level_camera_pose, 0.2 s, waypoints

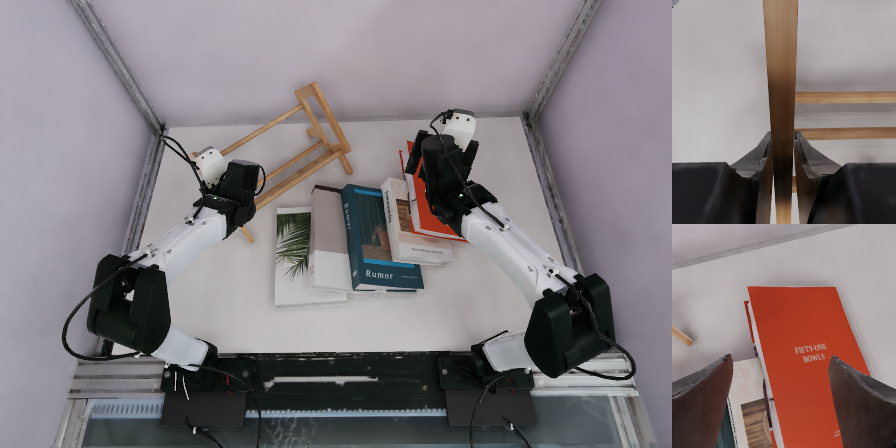R 193 721 554, 18 37 91, 97 8 -23, 69. L -304 821 525, -53 53 66, 78 0 63, 11. Camera 965, -4 88 48, 100 4 0
R548680388518537591597508477069 L424705381447553566578500563011

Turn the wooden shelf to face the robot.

R547677390518534592597511477068 L425705380447555565578500563000
